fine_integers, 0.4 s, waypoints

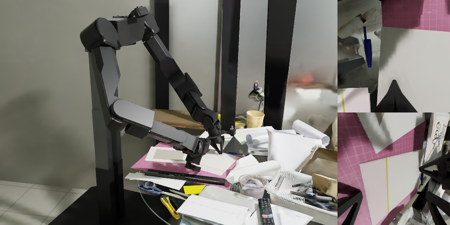R 551 -112 48, 11 70 -70, 10 70 71, 99. L 591 47 18, 35 -3 -94, -9 -100 0, 0. Base. Camera 987 -1552 813, -36 87 -34, 92 38 0
55131,-11185,4818,2152,28321,11798,9934,59143,4657,1815,30758,-1335,5510,0,0,0,0

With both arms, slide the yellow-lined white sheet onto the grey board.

55128,-11196,4811,2169,28338,11787,9933,58873,3563,1740,30789,-1311,5420,0,-1,0,-4
